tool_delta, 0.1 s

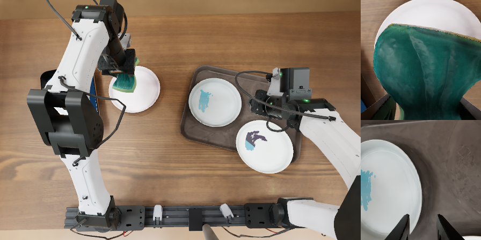R 226 698 280, -27 86 43, 92 35 -14, 25. L -187 665 367, 0 100 -1, 100 0 1, 50. Camera 790, -1 95 30, 100 1 0

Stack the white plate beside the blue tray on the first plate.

R498498506501501500501 L500500500500500500494
